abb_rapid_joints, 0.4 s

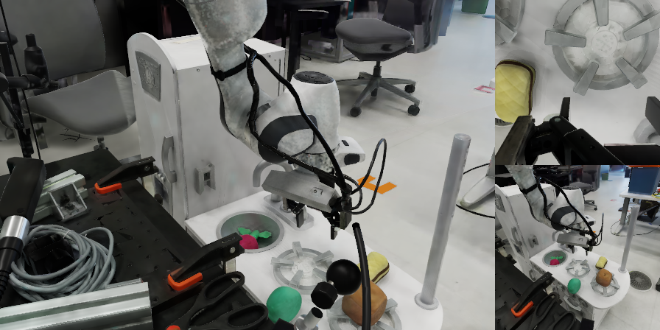R joints 8 72 -4 -86 12 166 -27, 660 43 86, 12 1 -99, -38 92 -4, 75. Camera 125 -512 663, 48 73 -49, 84 -54 0
MoveAbsJ [8.0,72.2,-3.7,-86.5,11.9,166.0,-26.8], vmax, fine, tool0;
g_MoveTo 75.0;

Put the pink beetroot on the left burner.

MoveAbsJ [12.3,71.4,-3.7,-89.2,10.2,166.1,-27.2], vmax, fine, tool0;
g_MoveTo 75.4;
